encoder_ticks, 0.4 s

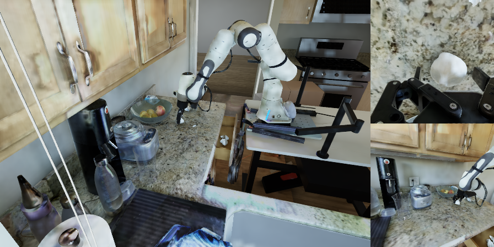R joints 31 37 -15 -121 29 165 -11, 587 125 20, 16 -1 -99, -3 100 -1, 88. Camera 275 1339 751, 19 -84 -52, -98 -22 0
2399,2468,1876,673,2382,3929,1928,88

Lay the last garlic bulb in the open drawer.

2403,2463,1873,669,2381,3928,1929,88
